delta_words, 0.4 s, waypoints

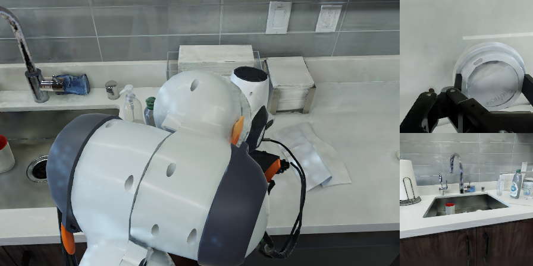R 95 793 605, -3 100 -1, -100 -3 3, 73. Camera 862, 0 72 70, 100 0 0

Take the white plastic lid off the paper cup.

R right 5 down 43 near 7 tipright 1 close 13
